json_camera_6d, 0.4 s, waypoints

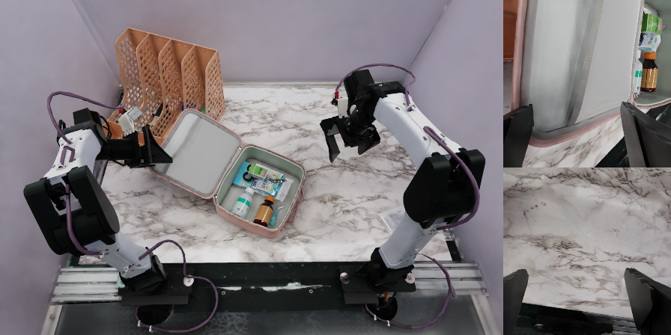R 278 -47 838, -5 33 94, 96 -25 14, 88. L -264 -22 823, 70 -7 71, 71 -12 -70, 79. Camera 854, 0 -49 -87
{"right": {"position": [0.278, -0.047, 0.838], "rotation": [-0.279, -0.911, 0.302, 0.959, -0.247, 0.141], "gripper": 0.088}, "left": {"position": [-0.264, -0.022, 0.823], "rotation": [-0.134, -0.990, 0.031, 0.706, -0.118, -0.699], "gripper": 0.079}}

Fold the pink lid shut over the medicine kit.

{"right": {"position": [0.278, -0.047, 0.838], "rotation": [-0.279, -0.911, 0.303, 0.959, -0.247, 0.141], "gripper": 0.088}, "left": {"position": [-0.256, -0.026, 0.818], "rotation": [-0.148, -0.988, 0.042, 0.666, -0.131, -0.734], "gripper": 0.079}}
